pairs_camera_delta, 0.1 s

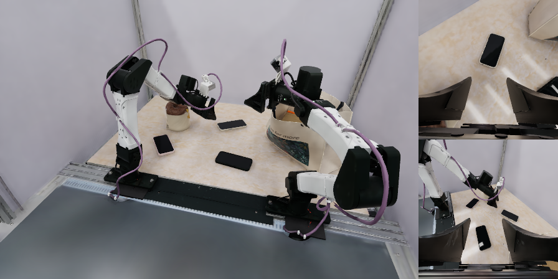R 156 -149 825, -76 -36 54, 65 -46 61, 78. L 0 -126 1151, 73 12 67, 57 43 -70, 86. Camera 668, 0 -82 -57

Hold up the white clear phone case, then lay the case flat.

R: position x=-27 y=-9 z=-11 rotation rx=+2.2 ry=-8.4 rz=-1.9 grip=-1 | L: position x=+44 y=-16 z=+16 rotation rx=+3.0 ry=+6.2 rz=+2.9
